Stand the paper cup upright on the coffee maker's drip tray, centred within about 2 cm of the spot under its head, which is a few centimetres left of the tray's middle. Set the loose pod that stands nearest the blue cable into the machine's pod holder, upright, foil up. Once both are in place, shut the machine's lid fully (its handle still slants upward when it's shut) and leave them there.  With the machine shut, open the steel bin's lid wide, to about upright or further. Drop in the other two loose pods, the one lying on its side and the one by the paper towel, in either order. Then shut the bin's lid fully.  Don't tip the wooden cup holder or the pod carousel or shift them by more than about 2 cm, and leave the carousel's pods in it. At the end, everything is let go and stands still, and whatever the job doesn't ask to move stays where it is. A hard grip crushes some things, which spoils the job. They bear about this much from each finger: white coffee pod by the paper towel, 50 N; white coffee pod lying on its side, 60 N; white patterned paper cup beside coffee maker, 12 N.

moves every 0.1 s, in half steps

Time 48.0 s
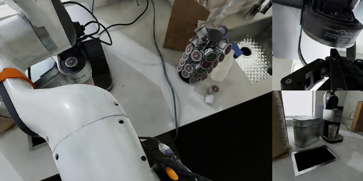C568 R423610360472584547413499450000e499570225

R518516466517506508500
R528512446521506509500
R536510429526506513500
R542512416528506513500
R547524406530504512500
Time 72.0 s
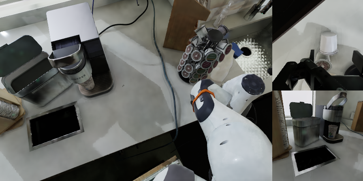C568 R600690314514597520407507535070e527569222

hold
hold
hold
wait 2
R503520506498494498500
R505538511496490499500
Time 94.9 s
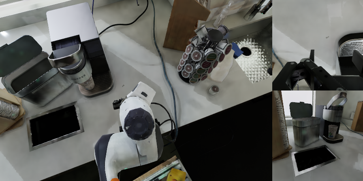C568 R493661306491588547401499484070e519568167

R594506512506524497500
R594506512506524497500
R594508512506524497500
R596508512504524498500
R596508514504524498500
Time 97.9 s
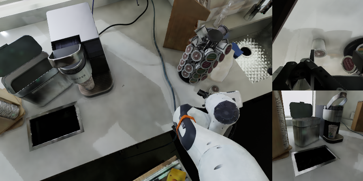C568 R593686315531585543419500558070e524566213

R563514553
R557510549
R552510544498498498500
R541508537
R534508534
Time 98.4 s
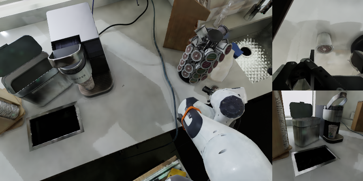C568 R600687320532585543420499560070e528568219

R532508532
R532506532
R532506530
R530508529
R530508529498494500500
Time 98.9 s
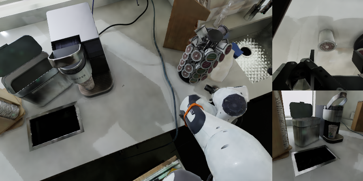C568 R603687321532584543420499560070e530569220

R524508527498494500500
R521506526498494500500
R517506522496494500500
R515504522496494499500
R515504520496494499500
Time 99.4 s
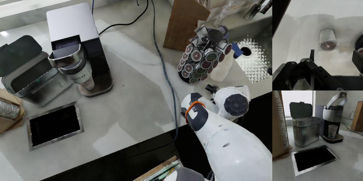C568 R604687322531584544420499560070e531570221

R513504521496494499500
R512506519
R508506513
R505504507
hold
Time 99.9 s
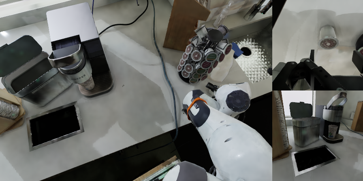C568 R606688325531585543418500558070e532571223

hold
R498496496
R498496496
R498496496
R498496496
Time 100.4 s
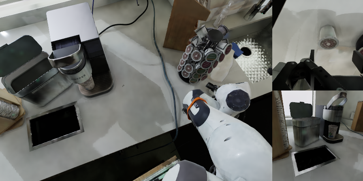C568 R606688325531585543418500558070e532571224

R498496496
R498496496
R498496496
R498496496
R498496496
R498498496
R498498496
R498500496
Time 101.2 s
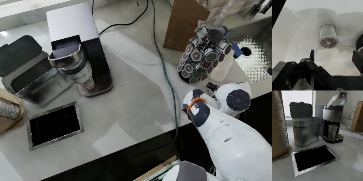C568 R606688325531585543418501557070e532571223

R498502496
R498502496
R498502496
hold
hold
hold
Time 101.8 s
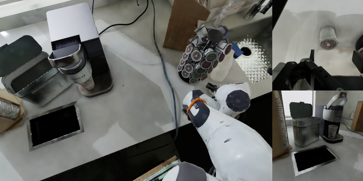C568 R606688324531585543418500558070e532571223

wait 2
R507516509
R514532518502502500500
R521546526
R527558535
R531560540
R534556544
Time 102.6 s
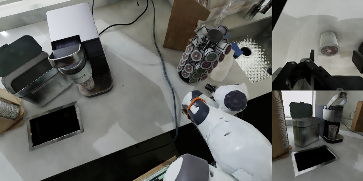C568 R606693325530586542419500558070e534573226

R529542539
R529536539
R527532535
R524530533
R522528530
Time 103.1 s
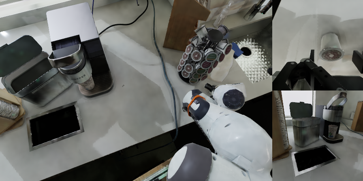C568 R609699328530586542419500558070e538577231

R522528530
R522526530
R520526528
R520524528
R519524526
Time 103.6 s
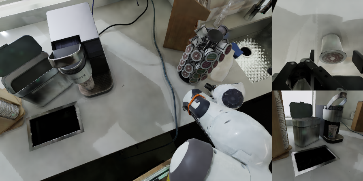C568 R610702330530586542419500558070e540578233

R517520524
R517516522
R515514520
R515512520
R515512520
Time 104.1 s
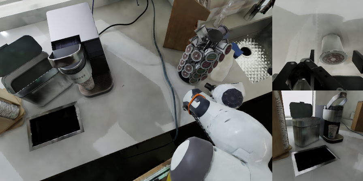C568 R610702330530586542419500559070e540579234

R512512519
R512514517
R507512511
R505506507
R500500504
